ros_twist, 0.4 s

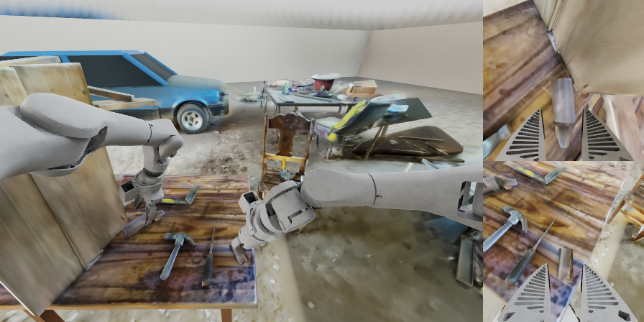R 479 16 111, 42 25 -87, 50 -86 0, 61. L 609 413 98, 9 41 -91, 62 69 37, 73. Base. Camera 48 25 667, 87 0 -50, 0 -100 0

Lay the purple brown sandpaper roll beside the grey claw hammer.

right_twist: {linear: {x: 0.000, y: 0.000, z: 0.000}, angular: {x: 0.00, y: 0.00, z: 0.00}}
right_gripper: {position: 0.062}
left_twist: {linear: {x: 0.011, y: 0.022, z: -0.049}, angular: {x: 0.00, y: 0.01, z: 0.02}}
left_gripper: {position: 0.075}
cmd_vel: {linear: {x: 0.000, y: 0.000}, angular: {z: 0.000}}
